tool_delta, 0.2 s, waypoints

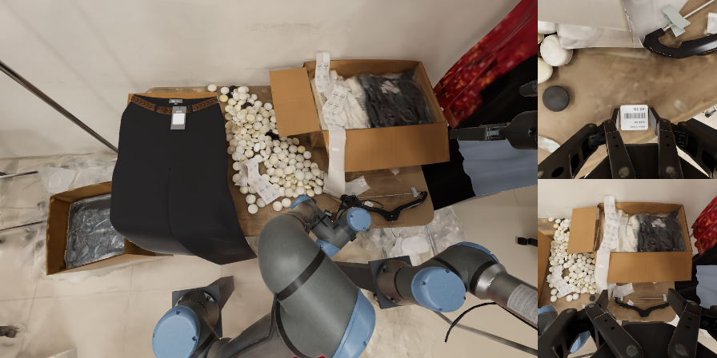R 525 475 292, -7 88 47, 99 1 13, 88. L 353 1020 156, 7 99 15, 91 0 -41, 49. Camera 1032, 5 95 32, 100 -6 0

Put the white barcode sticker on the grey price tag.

L500500499500501499481
